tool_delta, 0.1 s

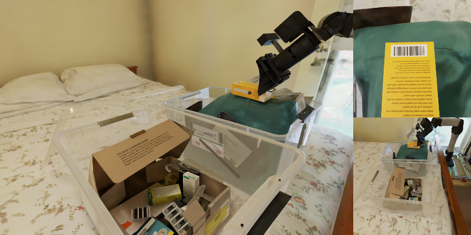R 302 191 637, -48 70 52, 73 -1 68, 39. Camera 445, -1 41 91, 100 1 0

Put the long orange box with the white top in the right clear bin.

R494508497498499502490
